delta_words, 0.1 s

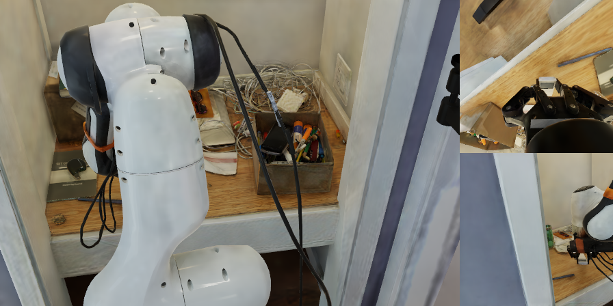R -213 890 1000, 8 98 18, -90 0 43, 43. Camera 961, 0 62 79, 100 0 0

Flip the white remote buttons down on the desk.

R right 1 up 4 tipaway 0 close 40
